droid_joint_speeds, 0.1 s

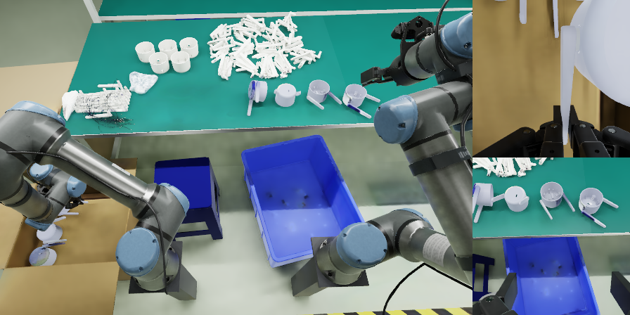R joints -72 -53 -111 -76 81 15, 378 -369 439, 52 0 -85, 0 -100 0, 88. L joints -24 -144 -111 -15 90 -24, 339 751 -226, 0 0 -100, 100 -1 0, 7. Camera -192 38 1005, 52 -1 -86, -3 -100 -1

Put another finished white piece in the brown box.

[0.00, 0.00, 0.00, 0.00, 0.00, 0.00, 0.00, -0.04, -0.34, 0.05, 0.27, -0.01, -0.14, 1.00]
